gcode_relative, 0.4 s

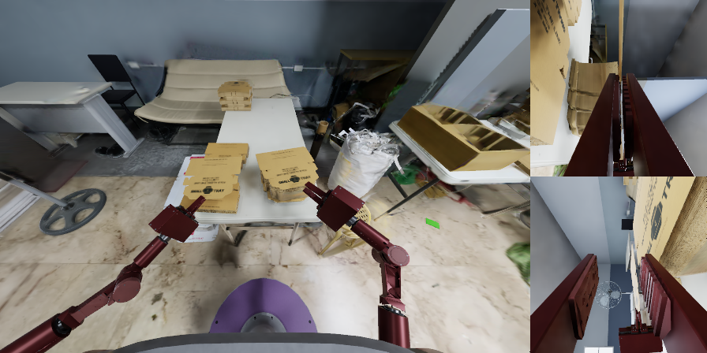R 494 -162 193, 74 67 0, 1 0 -100, 28. L 489 248 119, 82 -56 11, -8 8 99, 1. Camera 186 -2 637, 63 -1 -77, 0 -100 1

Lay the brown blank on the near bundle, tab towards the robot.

T1 G91 G1 X0.0 Y-0.1 Z0.0 A0.0 B0.0 C0.0 S28.3
T2 G91 G1 X-15.1 Y13.1 Z-22.5 A3.8 B3.7 C-2.6 S0.0
